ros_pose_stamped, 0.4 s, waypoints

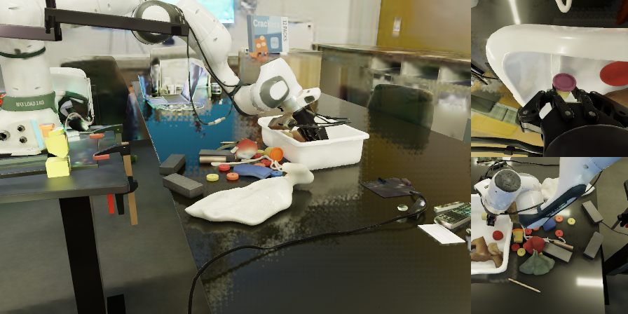R 864 -37 50, 50 -18 -85, -5 97 -23, 43. Camera 195 -1127 463, 30 90 -33, 95 -31 0
pose: {position: {x: 0.8641, y: -0.0372, z: 0.0501}, orientation: {x: -0.052, y: 0.960, z: -0.108, w: 0.254}}
gripper: {position: 0.0432}

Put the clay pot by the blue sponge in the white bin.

pose: {position: {x: 0.8653, y: -0.0347, z: 0.0388}, orientation: {x: -0.050, y: 0.958, z: -0.104, w: 0.264}}
gripper: {position: 0.0036}
